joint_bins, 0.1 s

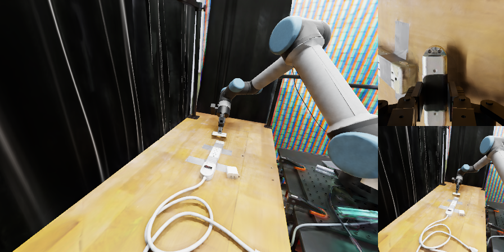R joints -228 -43 80 -84 -64 -65, 541 -246 40, -8 75 -65, 7 -65 -76, 22. Camera 411 588 423, 33 -85 -40, -92 -38 4

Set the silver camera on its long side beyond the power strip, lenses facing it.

128 128 128 128 128 128 0
